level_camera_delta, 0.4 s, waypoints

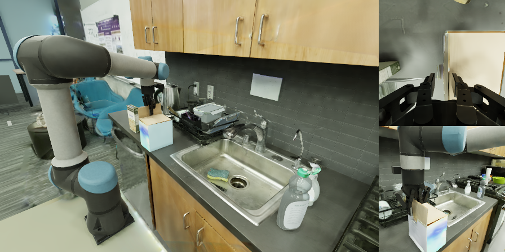R -229 373 1045, 0 100 0, 61 0 -79, 28. Camera 695, 0 41 91, 100 0 0

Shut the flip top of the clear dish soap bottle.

R506426492500499500508
